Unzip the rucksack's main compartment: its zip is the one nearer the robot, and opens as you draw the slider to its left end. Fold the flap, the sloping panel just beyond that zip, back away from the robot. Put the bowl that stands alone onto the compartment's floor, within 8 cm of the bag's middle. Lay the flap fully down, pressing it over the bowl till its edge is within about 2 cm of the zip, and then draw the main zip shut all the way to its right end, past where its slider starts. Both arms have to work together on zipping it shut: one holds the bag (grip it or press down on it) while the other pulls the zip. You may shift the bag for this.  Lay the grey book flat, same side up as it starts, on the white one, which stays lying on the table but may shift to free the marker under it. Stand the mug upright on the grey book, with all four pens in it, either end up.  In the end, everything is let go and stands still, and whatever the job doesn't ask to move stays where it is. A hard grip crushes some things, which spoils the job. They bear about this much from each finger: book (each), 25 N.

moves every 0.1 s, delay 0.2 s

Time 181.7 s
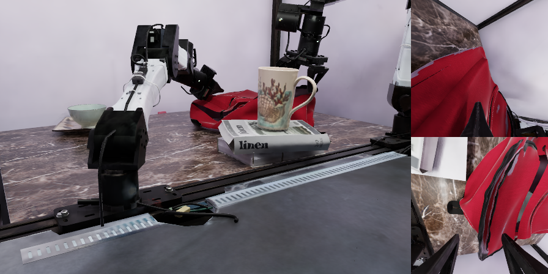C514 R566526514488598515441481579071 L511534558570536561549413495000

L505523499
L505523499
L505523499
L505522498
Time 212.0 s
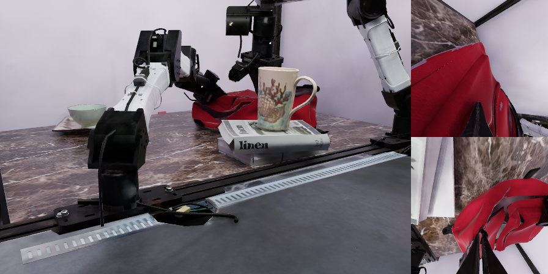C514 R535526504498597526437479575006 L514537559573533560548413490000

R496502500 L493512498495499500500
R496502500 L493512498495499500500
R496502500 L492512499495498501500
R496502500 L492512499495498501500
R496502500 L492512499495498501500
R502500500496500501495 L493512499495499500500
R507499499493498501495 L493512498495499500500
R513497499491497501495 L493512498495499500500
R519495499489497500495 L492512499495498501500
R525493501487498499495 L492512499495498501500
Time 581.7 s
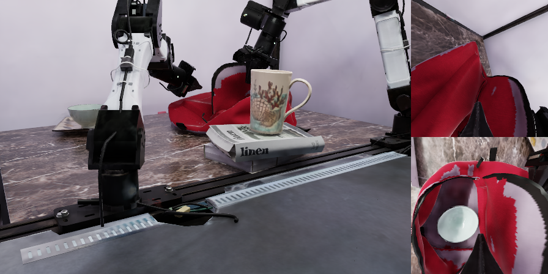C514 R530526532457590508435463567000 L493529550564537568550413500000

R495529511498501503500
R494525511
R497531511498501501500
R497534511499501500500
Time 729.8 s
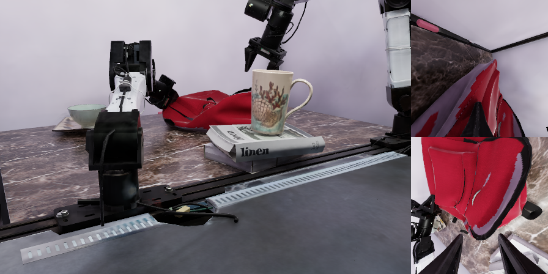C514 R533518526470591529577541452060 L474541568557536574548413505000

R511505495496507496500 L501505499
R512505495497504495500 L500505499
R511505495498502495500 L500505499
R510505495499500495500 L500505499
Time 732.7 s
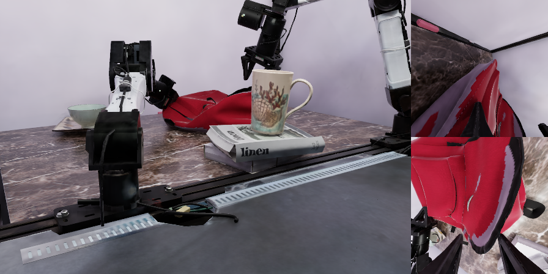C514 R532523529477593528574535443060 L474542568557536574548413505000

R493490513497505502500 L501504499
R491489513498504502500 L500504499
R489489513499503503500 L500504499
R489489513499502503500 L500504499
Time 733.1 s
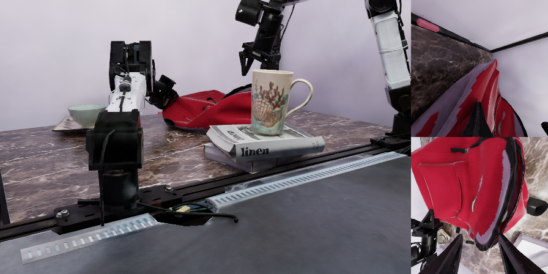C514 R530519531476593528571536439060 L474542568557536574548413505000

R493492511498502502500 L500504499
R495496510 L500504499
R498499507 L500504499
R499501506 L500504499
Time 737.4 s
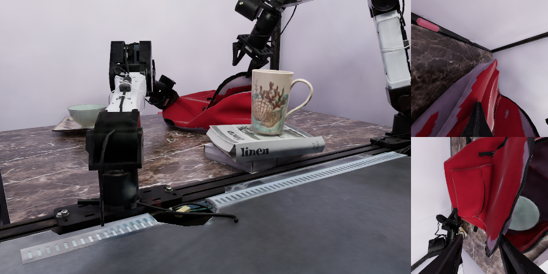C514 R522514540462583541561556444060 L474542568557536574548413505000

R499497502 L500503499
R499498501 L500504499
R499498501 L500503499
R499498501 L500503499
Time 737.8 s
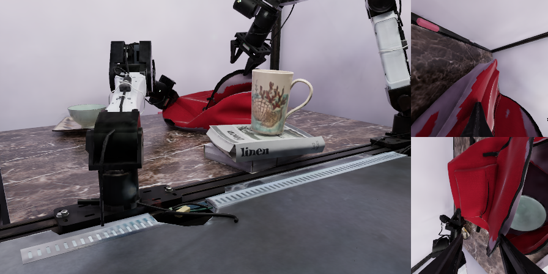C514 R522513541462583542561556444060 L474542568557536574548413505000

R499498501 L500503499
R499498501 L500504499
R499498501 L500503499
R499498500 L500503499
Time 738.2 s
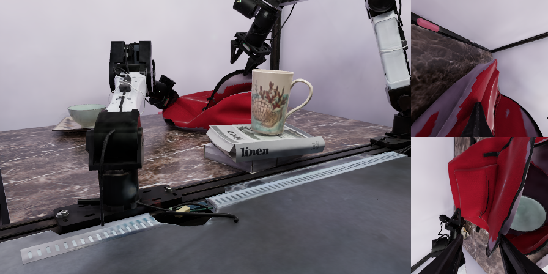C514 R522513541462583542562556445060 L474542568557536574548413505000

R499498501 L500503499
R499498500 L500503499
L500503499
R497497504498503501500 L500503499
R496496508497505502500 L500503499
R492494512496506502500 L500503499
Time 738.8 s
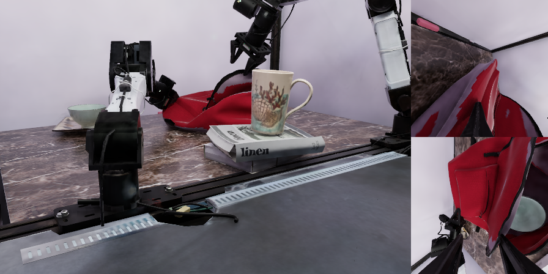C514 R522513541462582542562556445060 L474542568557536574548413505000

R493497513496507501500 L500503499
R492500513496505500500 L500503499
R492501512497503499500 L500503500
R491501512498502499500 L500503499
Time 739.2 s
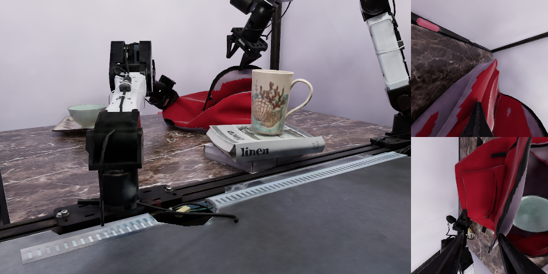C514 R518509546460581543557559442060 L474542568557536574548413505000

R491502512 L500503499
R490502512499501499500 L500503499
R489502512 L500504499
R493503508 L500503499
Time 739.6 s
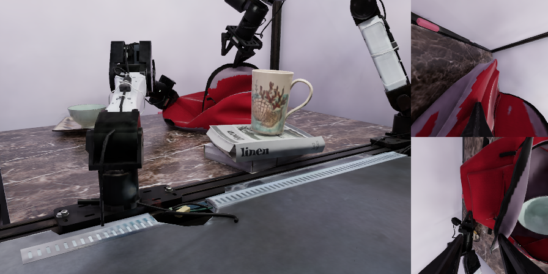C514 R513507551460580544554560441060 L474542568557536574548413505000

R494504507499499499500 L500503499
R496506505 L500503500
R494504505499500499500 L500504499
R495504504 L500503499
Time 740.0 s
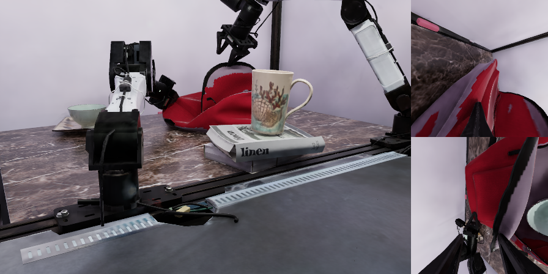C514 R511506555459579545554561441060 L474542568557536574548413505000

R496506503 L500503499
R498506502499500498500 L500503499
R496505504 L500503499
R496505505499500499500 L500503499
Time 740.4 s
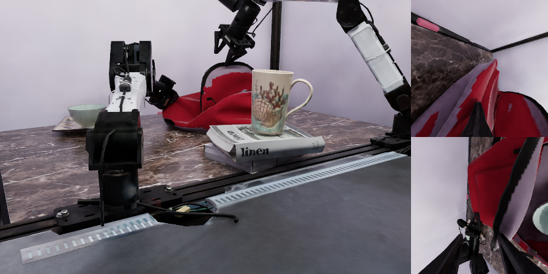C514 R508506557458579546553562442060 L474542568557536574548413505000

R496505504 L500503499
R498506502 L500503499
R500506500 L500503499
R501506498 L500503499
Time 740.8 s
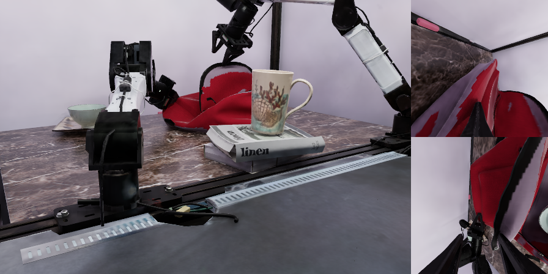C514 R506505559458578546551563442060 L474542568557536574548412505000

R502506498 L500503499
R502506498 L500503499
R501507497 L500503499
R501506498 L500503499
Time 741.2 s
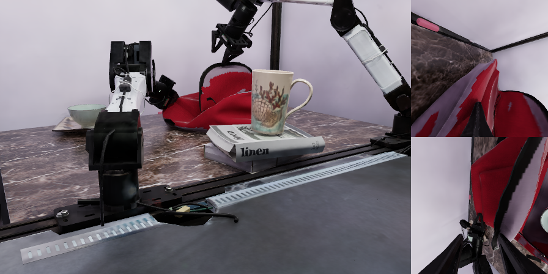C514 R506505559458578546552562442060 L474542568557536574548412505000

R501505498 L500503499
R500502499 L500503499
L500503499
L500503499
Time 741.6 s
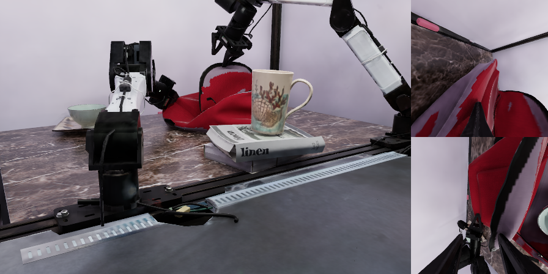C514 R507507558459579545553561441060 L474542568557536574548412505000

L500503499
L500503499
L500503499
R508499494498501498500 L500503499
R517497488496501495500 L500503500
R521494481494501495495 L500503499
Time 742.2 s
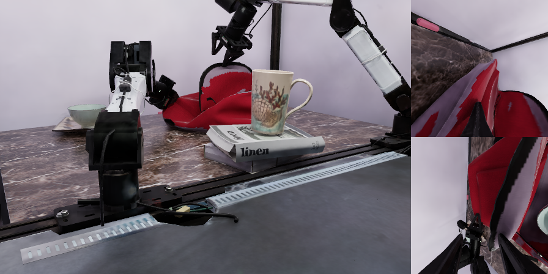C514 R507507558459580545553560441060 L474542568557536574548412505000

R523489476494502497495 L500503499
R525485471494502499500 L500503500
R528483465493501500500 L500503499
R527488462493499500491 L500503499
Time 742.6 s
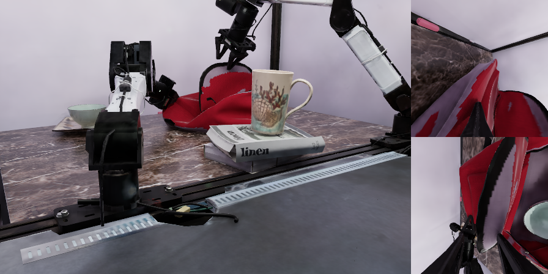C514 R512510555466585541557553438056 L474542568557536574548412505000

R523495462494497499491 L500503499
R520508468494496497482 L500503499
R517517472495495496482 L500503499
R516520477495496496482 L500504499
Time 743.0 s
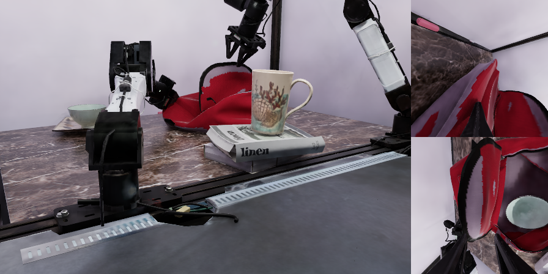C514 R520509547468588535561547436043 L474542568557536574548412505000

R514516480496497497482 L500503499
R510508483498497499482 L500503500
R505499486499497501485 L500503499
R505498487500497502489 L500503500
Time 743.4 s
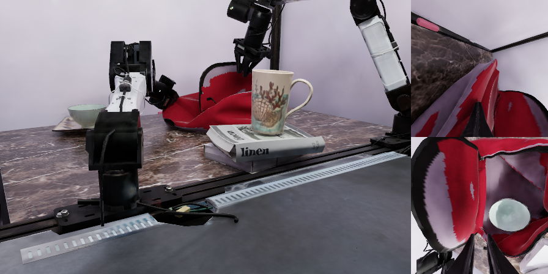C514 R526519542476593528566537434014 L474542568557536574548412505000

R504497487500497502492 L500503499
R506499487500497501500 L500503500
R505498488500497501500 L500503500
R504498488500497501500 L500503500
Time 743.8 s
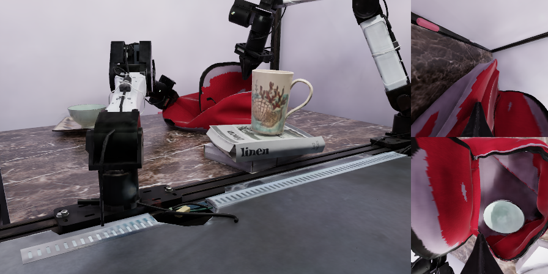C514 R527522541478594527567534434000 L474542568557536574548412505000

R505498488 L500503500
R505498488500498501500 L500503500
R504496488 L500503499
R502493490500498502500 L500503499
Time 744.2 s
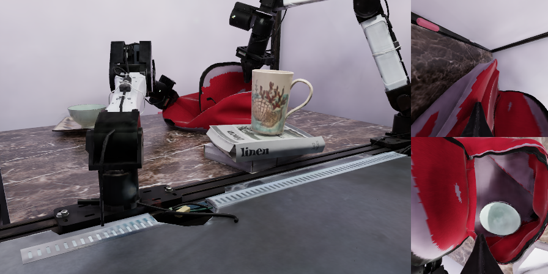C514 R529524540480595525569532435000 L474542568557536574548412505000

R501493490500498502500 L500503500
R501492491500498502500 L500503500
R501492491501498502500 L500503500
R501492492501498502500 L500503500
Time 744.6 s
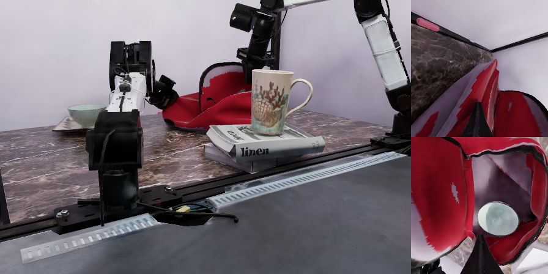C514 R529525539480595525569532435000 L474542568557536574548412505000

R502493493 L500503499
R501494496 L500503500
R500498499 L500503499
L500503500
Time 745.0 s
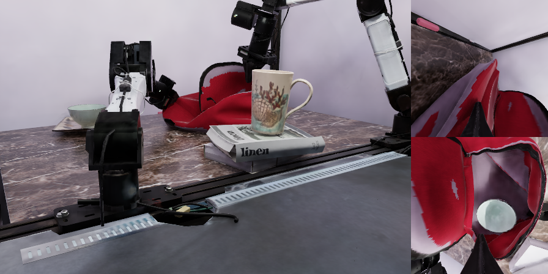C514 R529522537478594525569533436000 L474542568557536574548412505000

R499503500 L500503500
R500503500 L500503499
R500502500 L500503500
R500502500 L500503500
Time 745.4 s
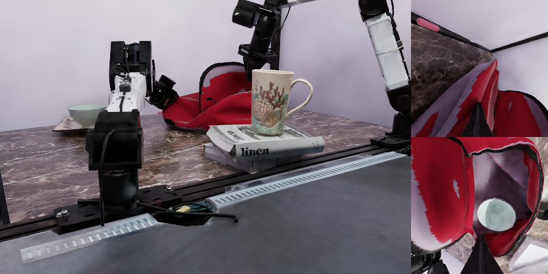C514 R529522537477594525569534436000 L474542568557536574548412505000

L500503500
L500503500
R500502502502493497500 L500503500
R500502504505485495500 L500503500
R500503504507478493500 L500503500
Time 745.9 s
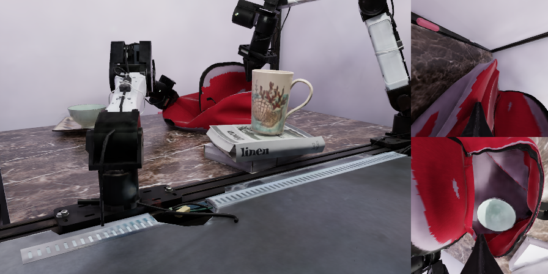C514 R529522537477594525570534437000 L474542568557536574548412505000

R499503505509474491500 L500503500
R499504505510473490500 L500503500
R499505506510472490500 L500503499
R499506506511472489500 L500503500
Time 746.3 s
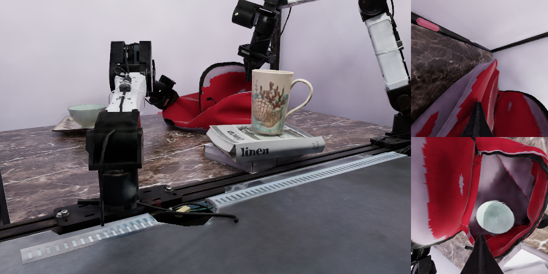C514 R529522537477594526584532456000 L474542568557536574548412505000

R499506506511472489500 L500503500
R499507506512472489500 L500503499
R499508506512472488500 L500503499
R499509506512472488500 L500503500
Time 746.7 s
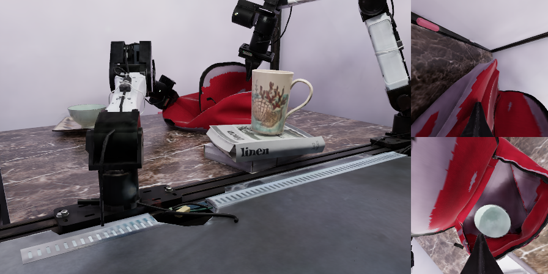C514 R529522537477593528595528486000 L474542568557536574548412505000

R498507507512472489500 L500503500
R498508507512472489500 L500503500
R499508507512472488500 L500503500
R498507507512472489500 L500503500
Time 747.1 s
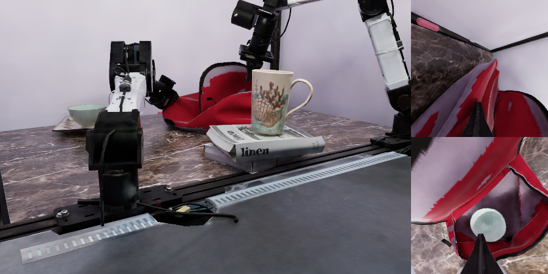C514 R529523538477593530597520511000 L474542568557536574548412505000

R497506507512472489500 L500503500
R492505507513472491500 L500503500
R487502507513471493500 L500503500
R482509509513471498500 L500503500
